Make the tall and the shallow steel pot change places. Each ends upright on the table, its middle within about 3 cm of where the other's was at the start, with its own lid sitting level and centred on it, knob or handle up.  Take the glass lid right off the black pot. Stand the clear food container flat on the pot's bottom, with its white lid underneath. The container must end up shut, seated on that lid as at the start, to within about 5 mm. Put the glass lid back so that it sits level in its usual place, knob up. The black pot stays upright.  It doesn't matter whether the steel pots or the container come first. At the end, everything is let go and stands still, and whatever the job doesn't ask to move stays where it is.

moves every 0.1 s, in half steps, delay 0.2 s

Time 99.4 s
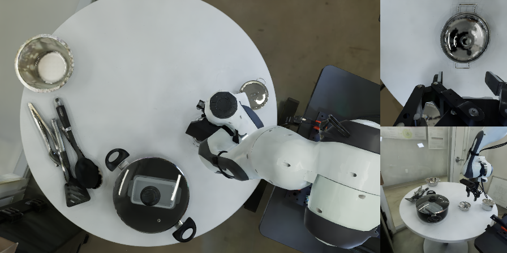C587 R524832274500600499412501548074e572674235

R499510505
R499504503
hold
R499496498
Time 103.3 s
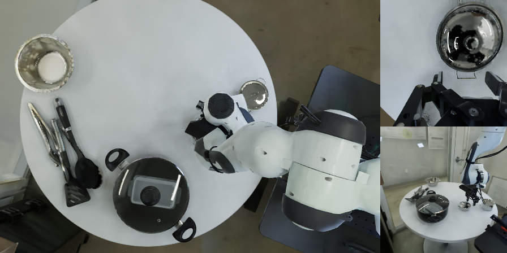C587 R524845275501600499413501549074e565683239

R499498498500500500460
R499494498500500500460
R501494497500500500460
R502494496500500500460
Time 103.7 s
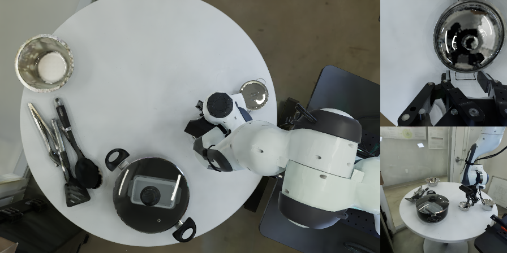C587 R524846276501600499413501549041e564684240

R502494496500500500467
R502494496500500500467
R502494496500500500467
R502494496
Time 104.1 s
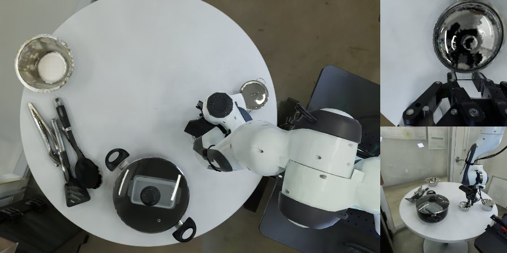C587 R524846275501600499413501549033e564684240

R502494496
R502494496
R502494496
R503494498
R503494498
R503496501
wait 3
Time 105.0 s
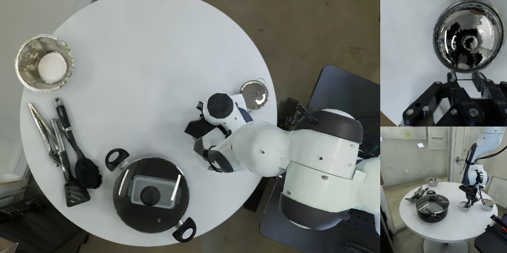C587 R524845275501600499413501549033e564683240

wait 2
R499488503
R499476503
R498456508
R496442512
R489444528
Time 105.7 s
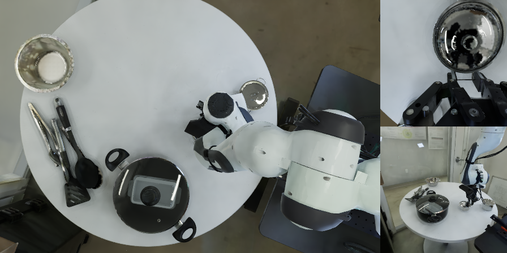C587 R524843276500600501413500549033e565682239

R483452545
R473472572
R462488597
R451500618
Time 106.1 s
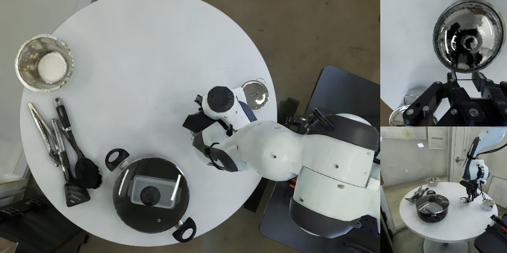C587 R521835282499600501413498549033e568678238

R446512632
R444522640499498494490
R443530646499496494490
R445532638500494493490
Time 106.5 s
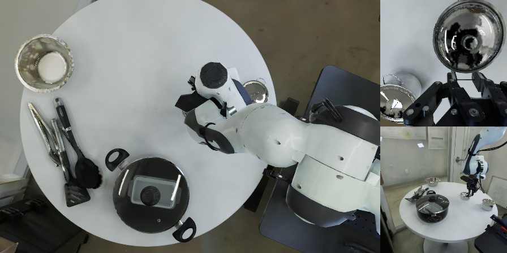C587 R515832298497600500414498551033e567681243

R449534628500494493490
R457548603500492493490
R466560583498492492490
R479576554498492492490
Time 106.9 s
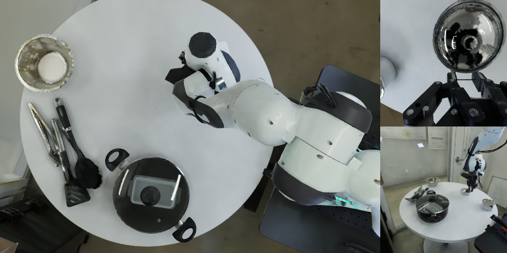C587 R507832316497600501414497552033e564688250

R487584533498494492490
R491580517499494494490
R492572510497494495490
R492552510498494497490
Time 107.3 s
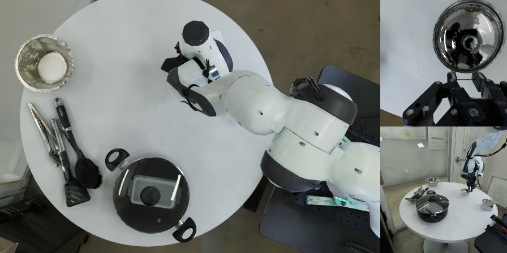C587 R506840321499600500414499551033e560696254

R491536512
R493526511
R493524511
R496524509
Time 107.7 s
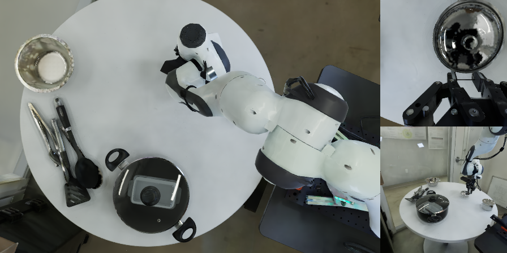C587 R505843321500600500414500550033e559699255

R498522508
R501518506499498498540
R500510504499498498540
R500502500499498498540
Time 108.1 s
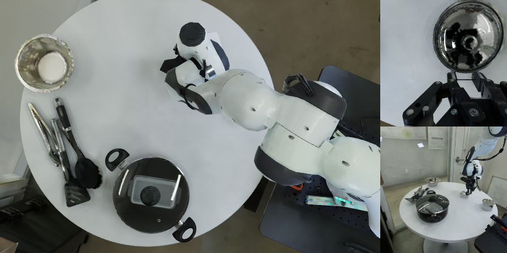C587 R505846323500600500413500549037e559701257

R499498498499500498532
R501496495499500498523
R503498493499500498514
R504498495
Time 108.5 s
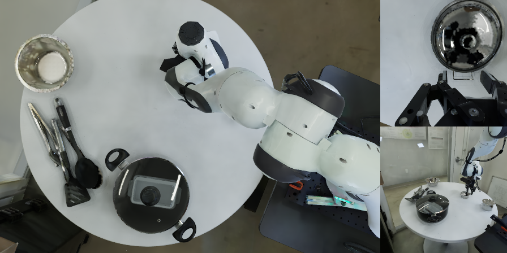C587 R504846323500600500413500549070e559702257

R504498495
R503498498
R503498498
R503498498
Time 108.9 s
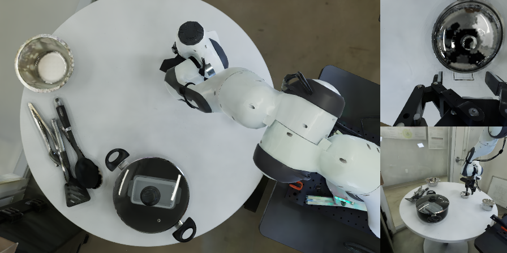C587 R505846322501600499413501549074e559702257

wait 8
R501496502
R501496502
R501496502
hold
hold
hold
hold
R500480500
R501464502
R502424503
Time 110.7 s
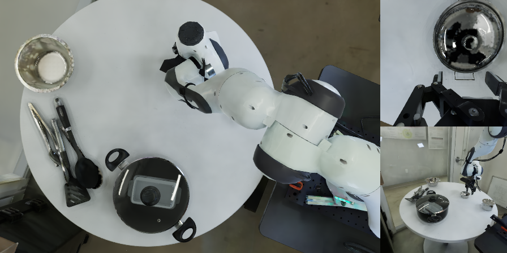C587 R505846323501600500413501549074e559701257

R504390502
R504364500
R507352496
R508366493
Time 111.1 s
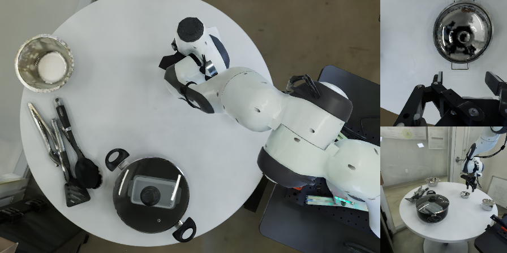C587 R504831325501600501413500549074e563692254

R509386492
R509420492
R508448493
R504476495
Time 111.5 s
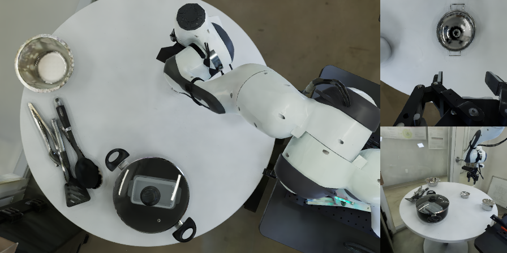C587 R505813325500600500413500549074e568683251

R501492497
hold
hold
R496500500
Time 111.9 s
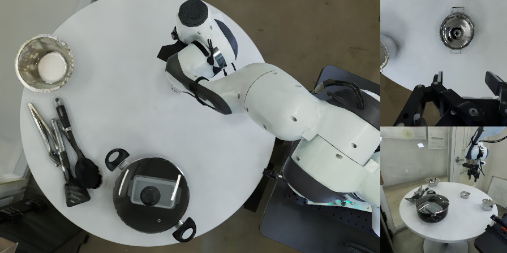C587 R506811324501600499413501549074e570680250

R497500502
R497500502
R498500504
R498500504
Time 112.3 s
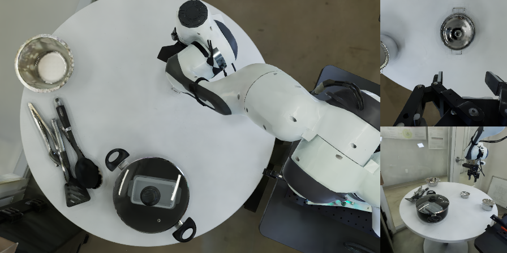C587 R506811324501600499413501549074e570680250

R498500504
R497500502
R497500502
R497500502
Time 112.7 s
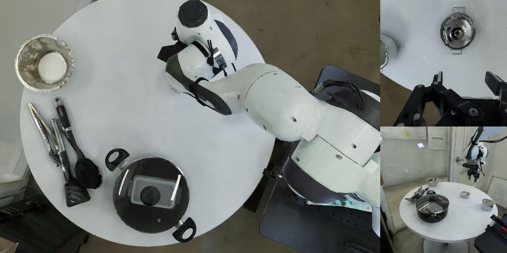C587 R506811324501600500413501549074e570680250

hold
hold
hold
hold
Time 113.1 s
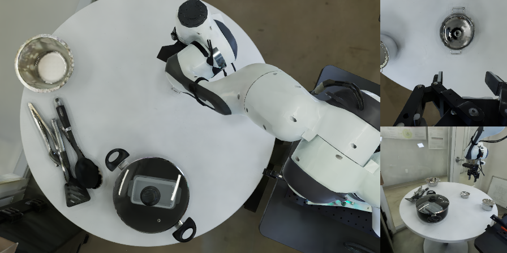C587 R506811324501600500413501549074e570680250

hold
hold
hold
hold
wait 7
done
